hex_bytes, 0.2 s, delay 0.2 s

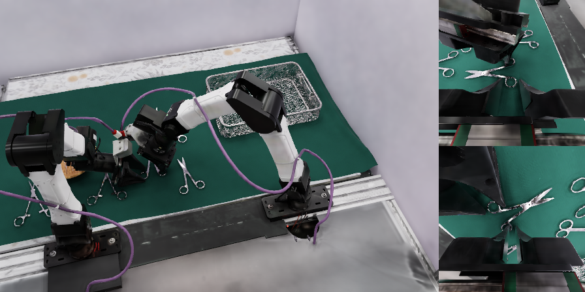R -180 991 705, -41 91 11, 24 0 97, 14. L -237 989 678, 93 34 14, 15 1 -99, 43. Camera 1008, 0 78 62, 100 0 0

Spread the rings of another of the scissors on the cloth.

89089473978587B8D0D7E800800800800800800850
